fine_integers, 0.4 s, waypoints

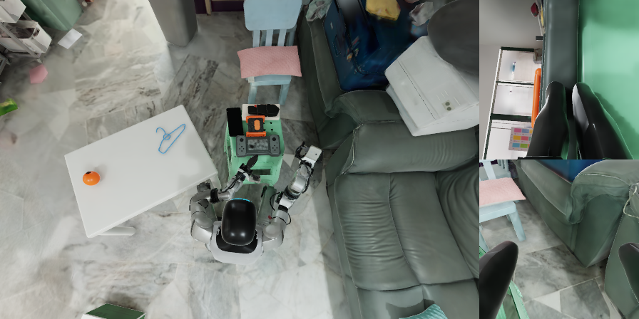R 411 -301 659, 89 -36 -28, -37 -93 1, 78. L 355 -51 606, 84 -54 6, 4 -4 -100, 8. Camera 1 0 1549, 34 3 -94, 11 -99 1
41088,-30135,65900,22968,-4358,17267,7800,35460,-5106,60558,-8623,15586,-16607,771

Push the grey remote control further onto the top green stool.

41078,-30144,65911,22961,-4358,17253,7800,30694,-2582,60522,-8606,15555,-16697,5779
